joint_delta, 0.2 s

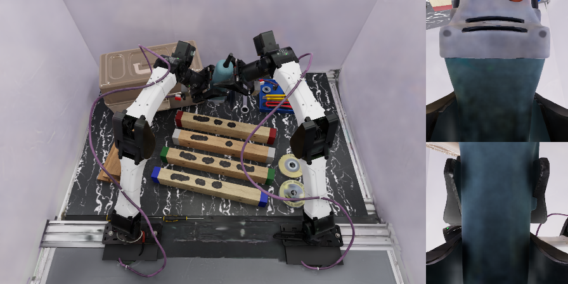R joints 19 131 139 -63 -48 117, 454 12 297, 11 83 -55, -97 -3 -24, 55. L joints -21 130 132 -60 36 -117, 469 -6 235, 17 -71 -69, 98 3 22, 59. Camera -179 11 947, 51 2 -86, 1 -100 -2

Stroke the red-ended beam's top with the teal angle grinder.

R501503512492496502460 L500491488513495496460
